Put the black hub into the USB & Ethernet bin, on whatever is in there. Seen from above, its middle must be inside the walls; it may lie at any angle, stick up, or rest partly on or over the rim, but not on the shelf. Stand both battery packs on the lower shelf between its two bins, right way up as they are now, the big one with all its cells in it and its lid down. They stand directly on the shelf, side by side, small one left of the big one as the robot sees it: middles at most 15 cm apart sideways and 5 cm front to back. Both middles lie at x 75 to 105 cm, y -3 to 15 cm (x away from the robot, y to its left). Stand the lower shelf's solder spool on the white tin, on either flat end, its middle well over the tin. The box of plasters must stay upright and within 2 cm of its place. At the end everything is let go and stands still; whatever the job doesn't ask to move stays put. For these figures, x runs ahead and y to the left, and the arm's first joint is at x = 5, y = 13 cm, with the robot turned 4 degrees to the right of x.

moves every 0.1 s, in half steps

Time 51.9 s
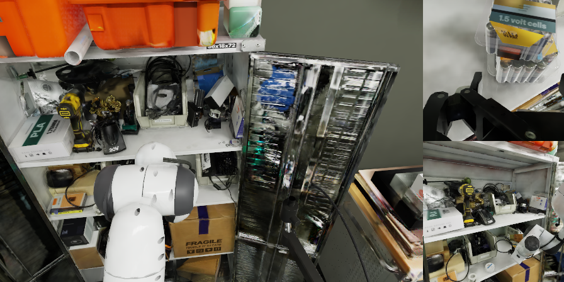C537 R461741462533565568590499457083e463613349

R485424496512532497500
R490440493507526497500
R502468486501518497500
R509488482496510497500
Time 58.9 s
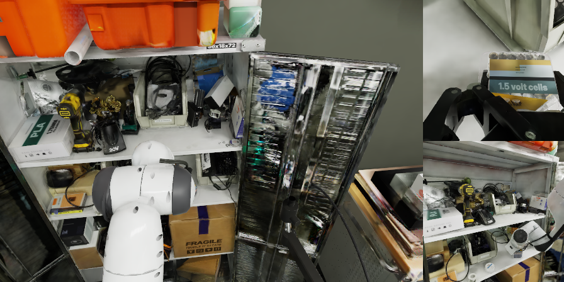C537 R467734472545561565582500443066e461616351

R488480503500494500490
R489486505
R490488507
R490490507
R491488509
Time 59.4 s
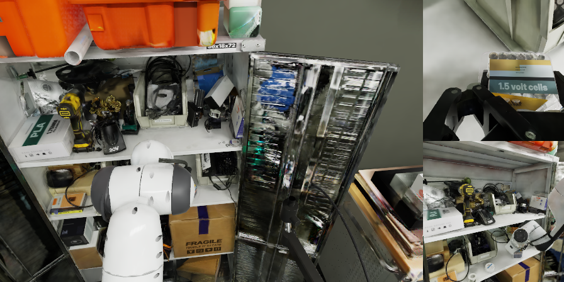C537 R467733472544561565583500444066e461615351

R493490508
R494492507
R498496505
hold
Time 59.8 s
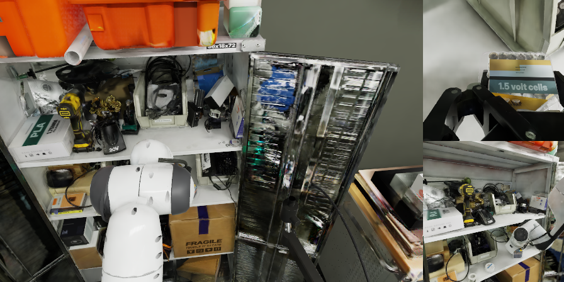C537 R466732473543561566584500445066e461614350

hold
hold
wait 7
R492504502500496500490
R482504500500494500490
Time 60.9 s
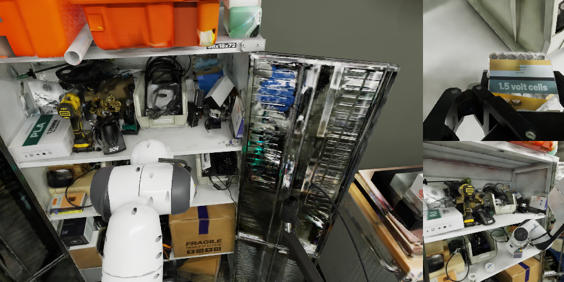C537 R465732473543562566584500446066e461614350

R457506498500486500490
R434506496500478500490
R411506493500472500490
R398508490502470499490
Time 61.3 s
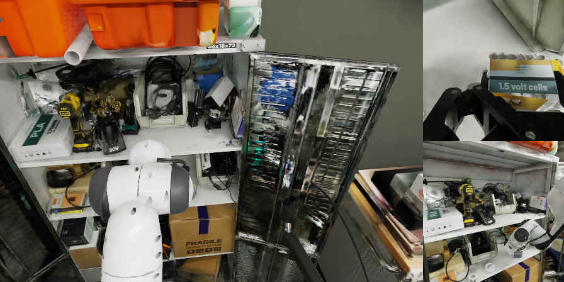C537 R457732473535562570590499456066e460614350

R424506489502480499490
R434516487503484501490
R441526488501484502490
R453544489501488502490
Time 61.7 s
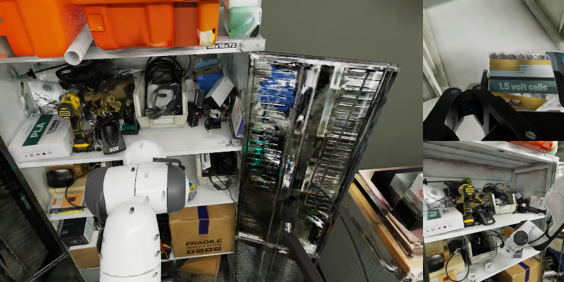C537 R447734472528562574594499466066e458615351

R464558493501492502490
R474548497
R482546504
R486540509
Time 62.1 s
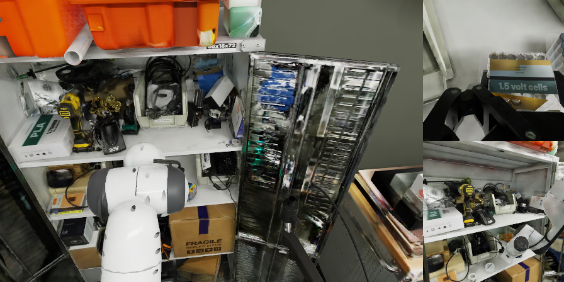C537 R444741470525563573595498469066e457618353

R488536512505500502490
R488530512505502502490
R490526511507502501490
R490522511507502501490
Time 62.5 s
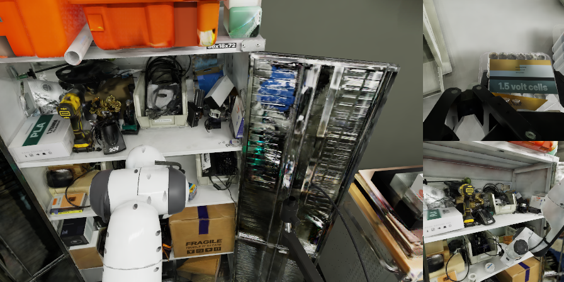C537 R444746471525564573595499469066e457621355

R489520510507502501490
R491520509507504501490
R491514509507504501490
R491514509506504499490
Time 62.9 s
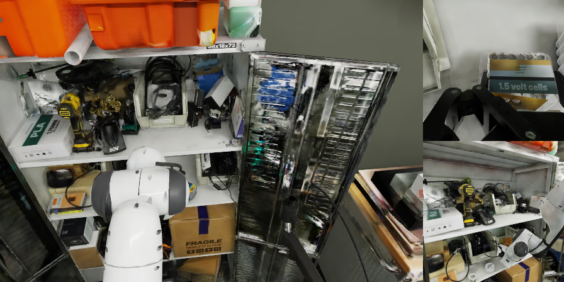C537 R444749471524564573595499469066e457623356

R491514509506502499490
R491510509506502499490
R491506509506502499490
R491502509507502501490
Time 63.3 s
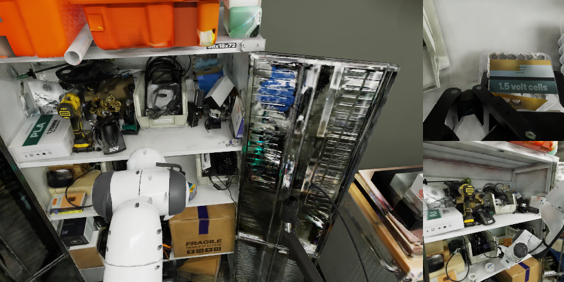C537 R444750471524564573595499469066e457624357

R493502508507502501490
R492502506507504501490
R492502506506504499490
R492502506506502499490
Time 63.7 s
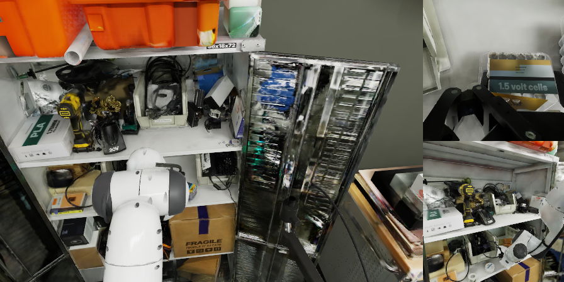C537 R443750472525563574595499468066e457624357

R493502503
R496502502
hold
hold
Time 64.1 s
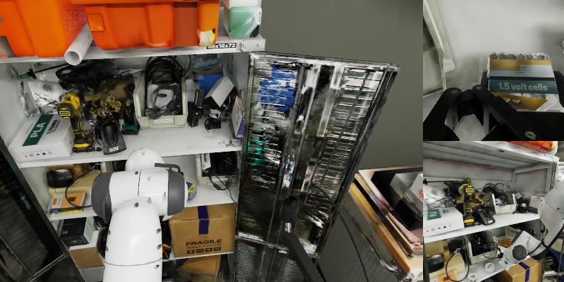C537 R442750472525561575595500468066e456625357

hold
R502502499500500500514
R502502499500500500511
R502502499500500500511
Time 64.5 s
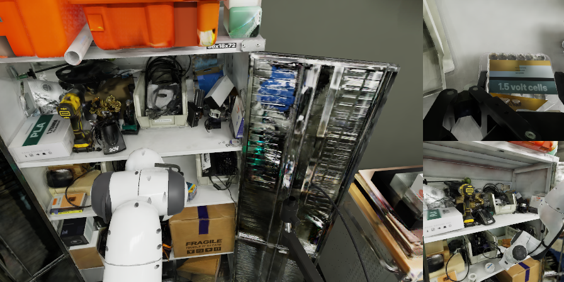C537 R443750472525561575595500468074e456625357

R502502499498500501506
R501502497
R501504497
R501504497
R501504497
R501504497
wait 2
R498496492
R496490486
R490476469
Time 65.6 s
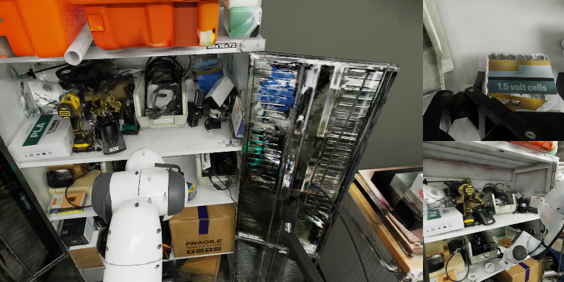C537 R443750472525561575595500468077e456624357

R484462452
R480446434
R478434420
R464430413499500498500
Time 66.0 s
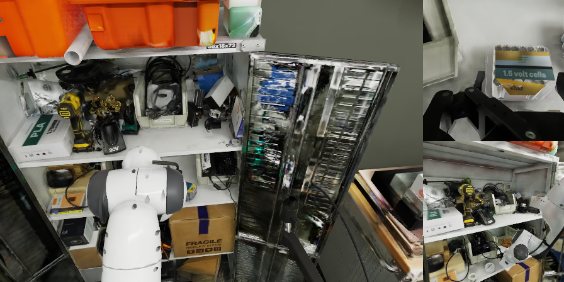C537 R439746467523562575595501470077e456620354

R451432410499496498500
R461446426
R453456432498494496484
R448464436496494497484
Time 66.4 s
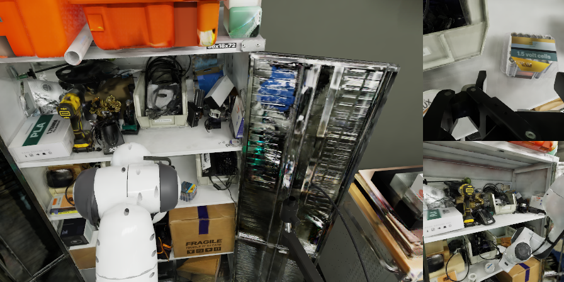C537 R430740459519563575597501474070e453612348

R435468437496490497487
R426470435496486497500
R422470437496484495500
R420470438494484496500
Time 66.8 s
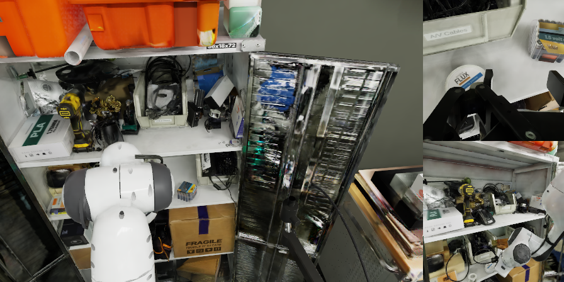C537 R418738452514565575598501481061e451610346

R446474450496488495500
R444476451494488496500
R440478453494488496500
R428480450494486496500
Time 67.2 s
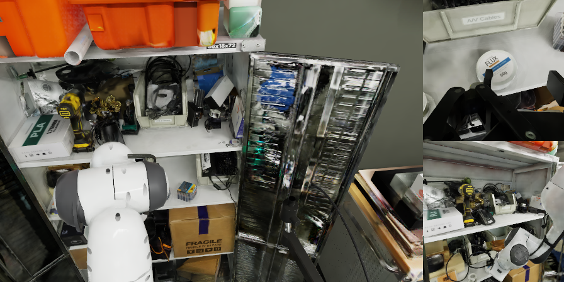C537 R407737448509566574599501488061e448608344

R417482450494484496500
R414486452494484496500
R417488455494484496500
R421490462494486496500
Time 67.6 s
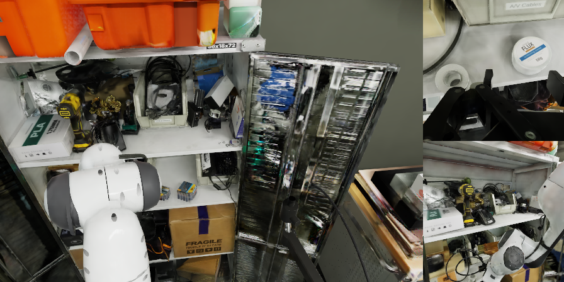C537 R393736442503568573600501495061e445608342

R428492469496488497500
R436492477496488497500
R448496482496490497500
R457498487496492497500
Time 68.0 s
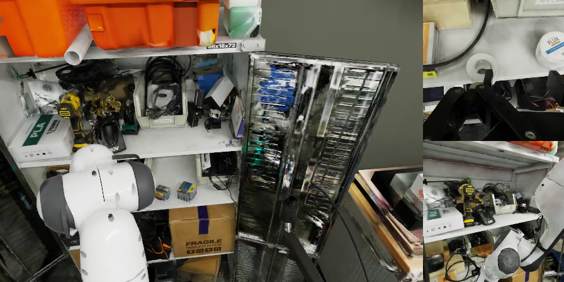C537 R384735439499569572600501501061e442608342

R464502488496494497500
R467504491496494497500
R472506491496494497500
R474506492496496497500
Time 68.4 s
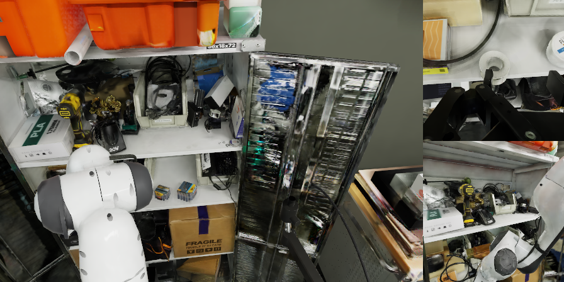C537 R380735438498569572600500503061e441608342

R474506492
R474504492497496499500
R477504493
R485504496
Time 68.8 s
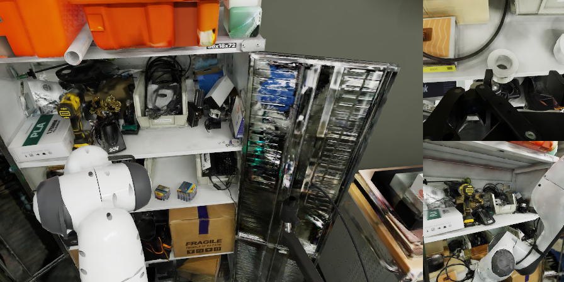C537 R377735437497570571600501504061e440609342

R491504495
R494504496
R494502496
R494502496
R494502496
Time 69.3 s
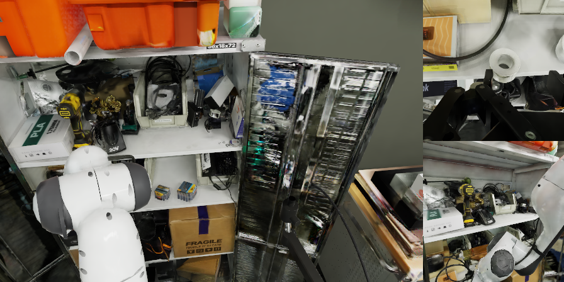C537 R376735437497570571600500505061e440609342

R496502497
hold
hold
hold
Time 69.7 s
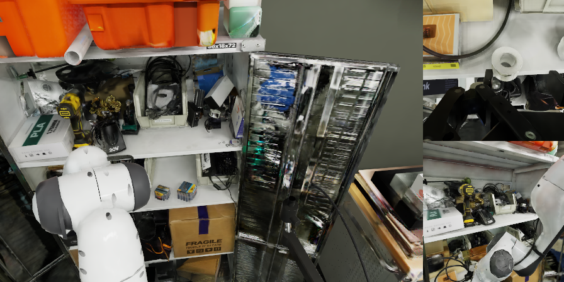C537 R376736437496570571600500505061e439609342

hold
R500504504500498500500
R496510506
R491522513500496500500
R487534519500494500500
R485542529500494500500
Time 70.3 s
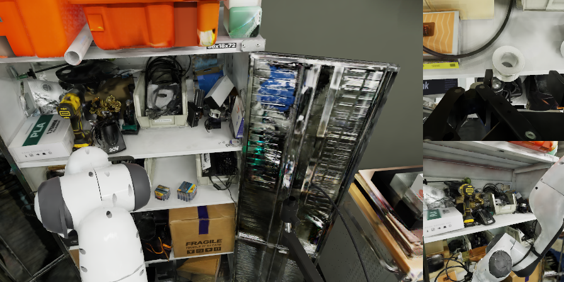C537 R375738438496571570600500506061e439611344

R486544535502494499500
R488542541502494499500
R487538539
R489528534
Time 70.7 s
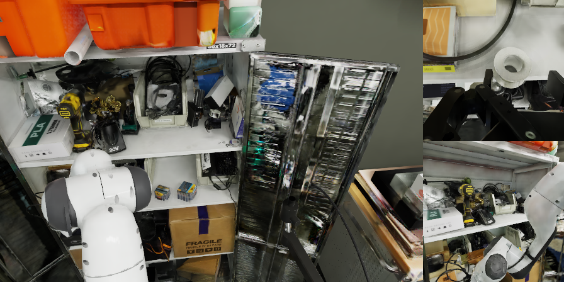C537 R374744443496572569600499506061e438617348

R489522529
R489516525
R491514524
R492512521
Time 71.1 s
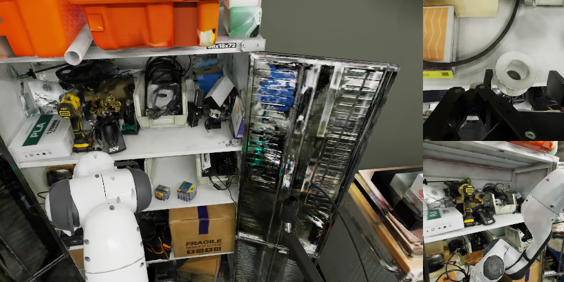C537 R374747446496572569600499507061e437621351

R493510519
R495510518
R495510518
R494508516
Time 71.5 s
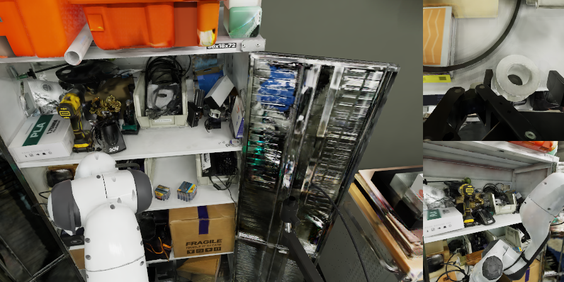C537 R374749448496572569600499507061e437623352

R494504511
R494502507
R495498504
R495496504
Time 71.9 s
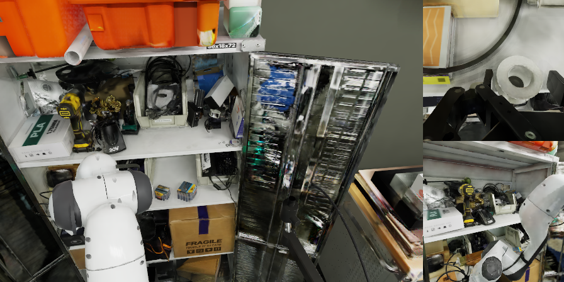C537 R373750448496572569600499507061e437624353

R495496504
R497496504
hold
hold
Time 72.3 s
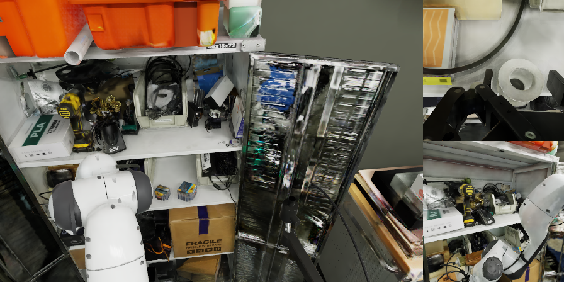C537 R373750449495571570600499509061e437624353

hold
hold
hold
hold
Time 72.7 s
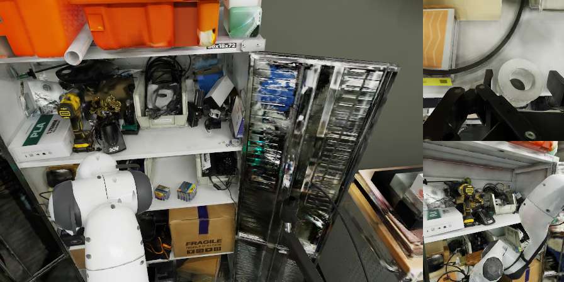C537 R373750449494571570600499508061e437624353

hold
R500500500500500500460
R500500500500500500460
R500500500500500500460
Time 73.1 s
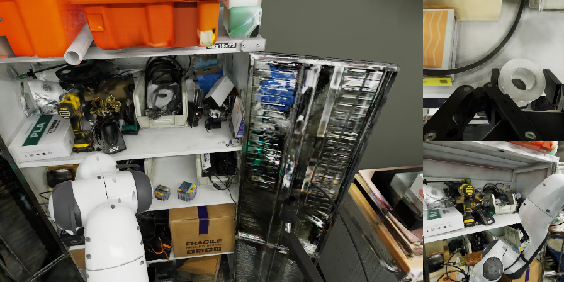C537 R373750449494571570600500508048e437624353

R500500500500500500460
R500500500500500500460
R500500500500500500460
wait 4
R504496503500506500490
R505492506500512500490
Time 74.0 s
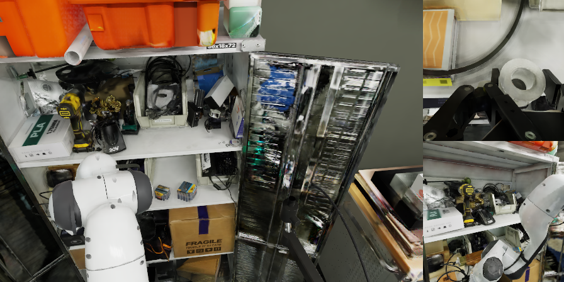C537 R373750449494571570600500508048e437624353

R511480515500526500490
R519466522500540500490
R523456527501548497490
R526448528502552495490
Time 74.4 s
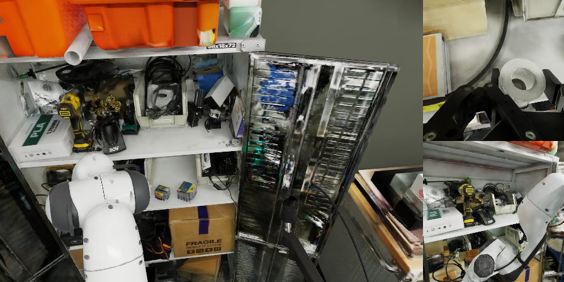C537 R375747453505571570599503489048e435624352

R529444524499554494490
R532442522498554492490
R532448516497546493490
R529458511497538493490
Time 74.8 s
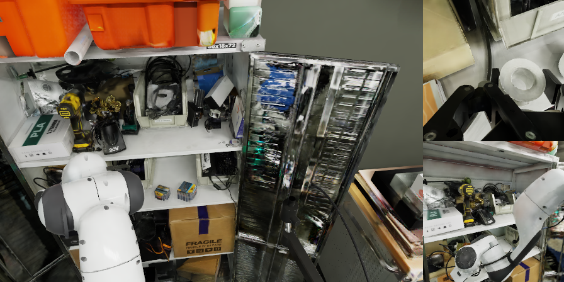C537 R377739457523570568594503465048e432624351

R523474502495526494490
R520488495495516494490
R515496491492508493490
R515500489492506493490
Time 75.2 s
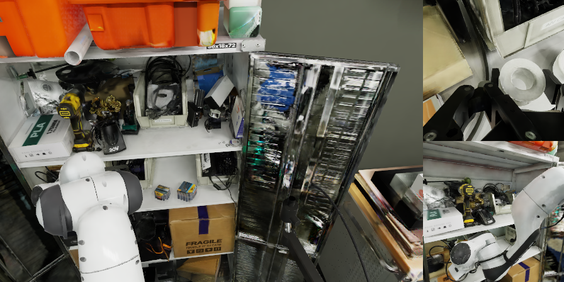C537 R378737459527570567591504459048e431624351

R514500487492506493490
R512500488492506493490
R508500489495504494490
R505500496
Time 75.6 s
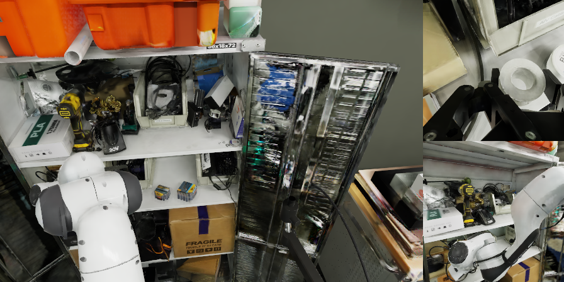C537 R379737457531570564590500457048e431624350

R504500498
hold
hold
hold
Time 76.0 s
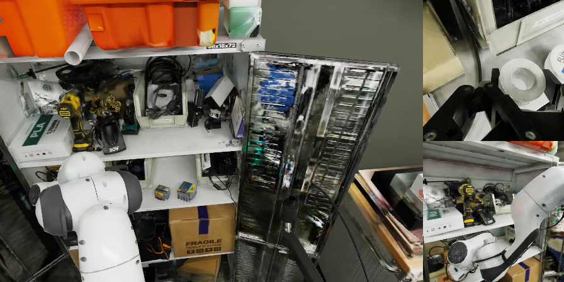C537 R380737457531570564590499456048e431623350

hold
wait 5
R510500502
R521500503
R548502504
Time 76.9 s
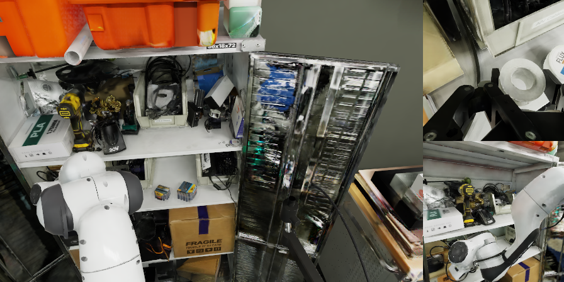C537 R381737458532571563590499456048e432624351

R573502506
R590504504
R593500501501494502490
R580492496501494502490
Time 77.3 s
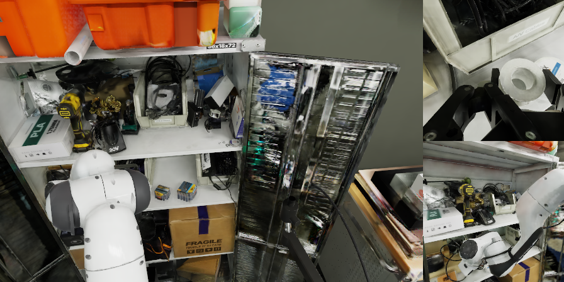C537 R393740460533571562589498454048e436623352

R568488490504494503490
R553486486504494503490
R545488483504494503490
R539490484504496503490
